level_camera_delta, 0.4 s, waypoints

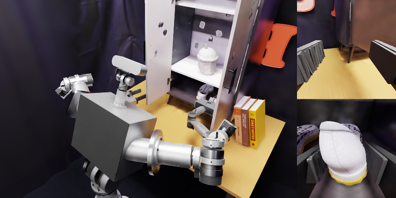R 460 868 1229, 68 20 70, 72 0 -70, 51. L -48 867 1338, 87 -8 49, 49 0 -87, 72. Base. Camera 1033, 0 56 83, 100 0 0

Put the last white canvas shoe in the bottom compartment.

R494494494501501501521 L500500500500500500501 B500500500
